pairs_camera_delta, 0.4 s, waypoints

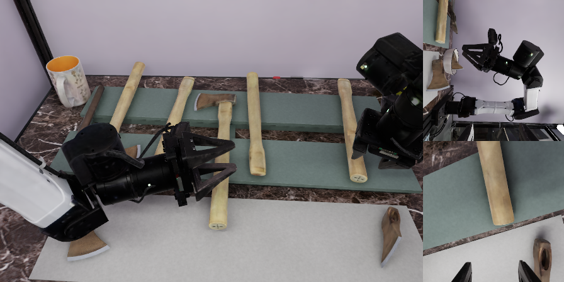R 291 31 578, 0 50 86, 91 35 -21, 46. L 24 26 489, 97 -22 11, -11 -80 -59, 42. Camera 562, -1 -71 -70

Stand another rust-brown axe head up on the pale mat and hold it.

R: position x=+53 y=+85 z=-26 rotation rx=-15.4 ry=+1.2 rz=+2.6 grip=+1 | L: rotation rx=-0.5 ry=+0.1 rz=+0.0 grip=+1
